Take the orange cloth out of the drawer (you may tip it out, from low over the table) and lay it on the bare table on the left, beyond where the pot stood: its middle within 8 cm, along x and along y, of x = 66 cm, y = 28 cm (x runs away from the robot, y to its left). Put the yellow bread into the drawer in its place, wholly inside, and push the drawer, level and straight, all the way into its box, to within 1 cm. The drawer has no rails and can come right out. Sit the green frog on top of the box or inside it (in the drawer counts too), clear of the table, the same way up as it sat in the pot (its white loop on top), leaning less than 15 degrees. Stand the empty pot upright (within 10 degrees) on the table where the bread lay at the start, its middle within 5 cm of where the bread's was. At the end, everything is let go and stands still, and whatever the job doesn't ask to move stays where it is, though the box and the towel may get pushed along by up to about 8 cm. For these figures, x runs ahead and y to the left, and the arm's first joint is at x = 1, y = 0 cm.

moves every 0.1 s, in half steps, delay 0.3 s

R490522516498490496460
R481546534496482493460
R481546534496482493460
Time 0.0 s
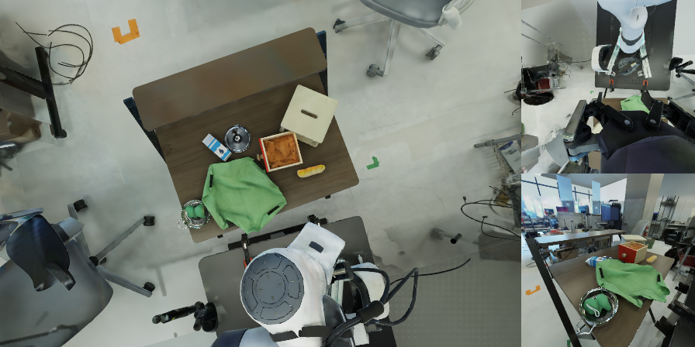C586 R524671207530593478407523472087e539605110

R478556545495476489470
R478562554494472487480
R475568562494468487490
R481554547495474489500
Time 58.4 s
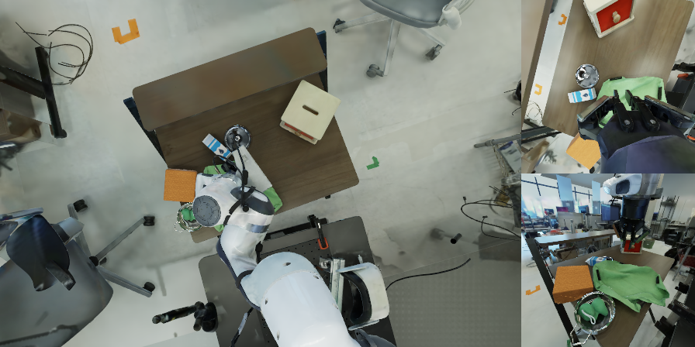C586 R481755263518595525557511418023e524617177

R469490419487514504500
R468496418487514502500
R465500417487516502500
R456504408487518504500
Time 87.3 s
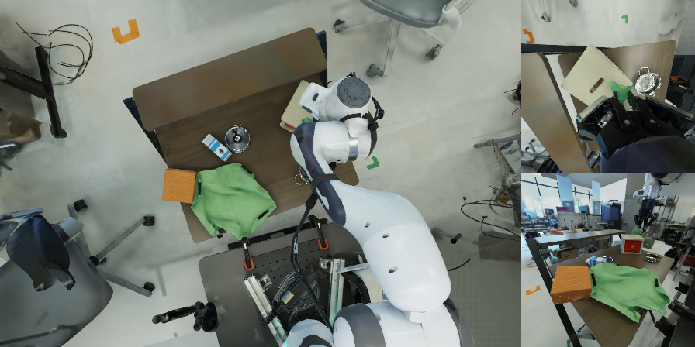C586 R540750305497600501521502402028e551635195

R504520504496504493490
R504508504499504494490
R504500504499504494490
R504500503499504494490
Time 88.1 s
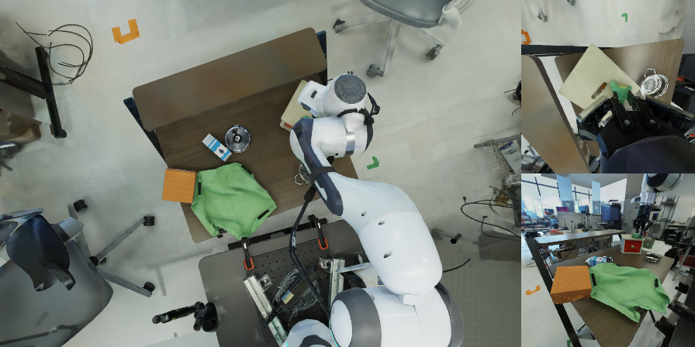C586 R540755306497600500520501402028e551639198

R502498499498502496506
hold
hold
hold
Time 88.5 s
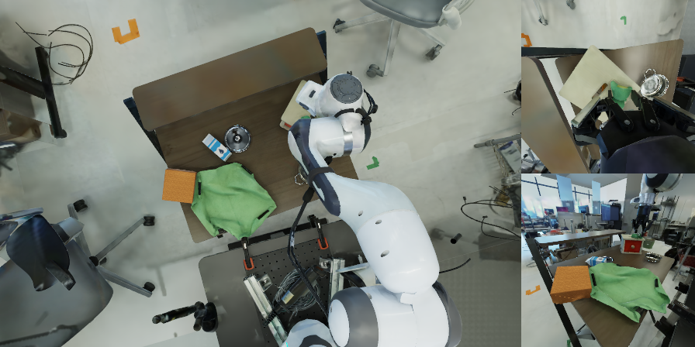C586 R541756306500600500519500402050e551639198

hold
hold
hold
hold
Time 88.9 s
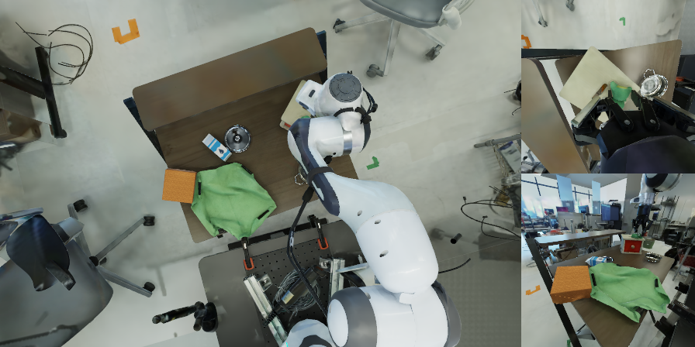C586 R541755306500600500519500402050e550639198

R498476501
R498454501
R499428494
R499406485
R501388462
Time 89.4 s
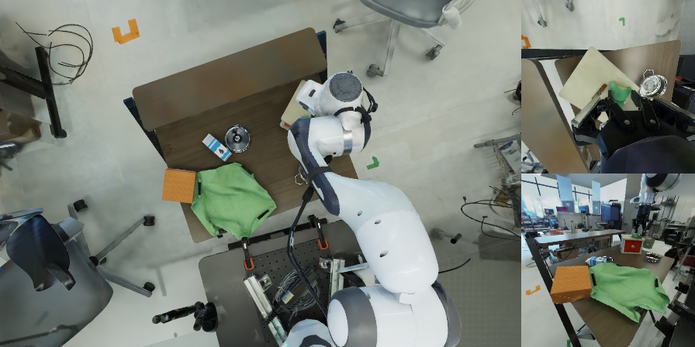C586 R541754306501600499519499402050e550638197

R503376443
R505374424
R507374407498498505500
R504412418498496505500
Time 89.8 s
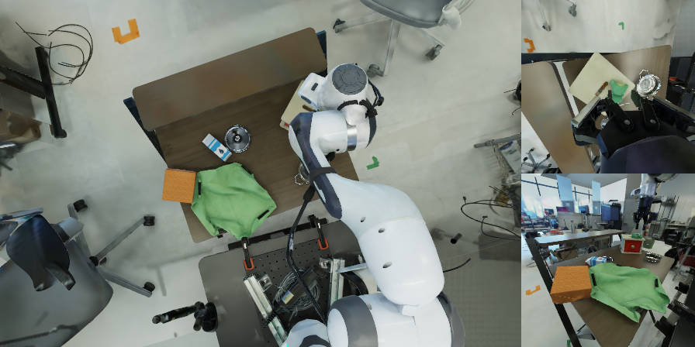C586 R542741306502600500518500402050e549633194

R500448433500496504500
R495482449500496504500
R489500461498494505500
R489504470499494507500
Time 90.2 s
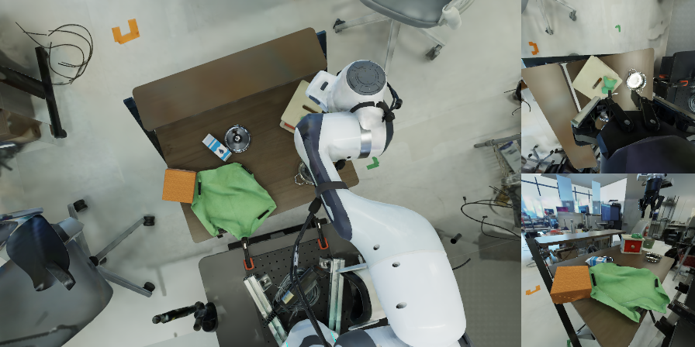C586 R544725300503600500517500401050e549625186

R491500478501496506500
R496496482503496505500
R496496488
R496500493
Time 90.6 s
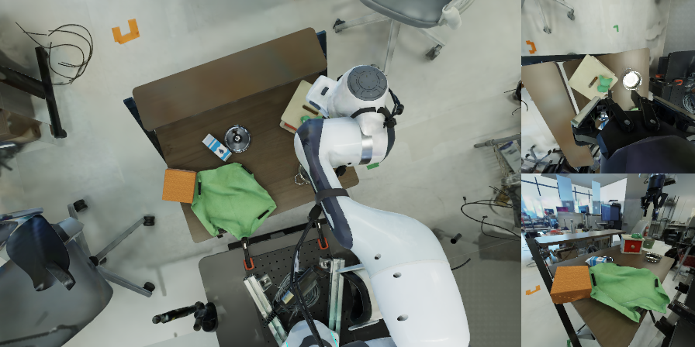C586 R544726296501600499518498402050e549622183

R496502497
R497504499
R499502503
R500502504
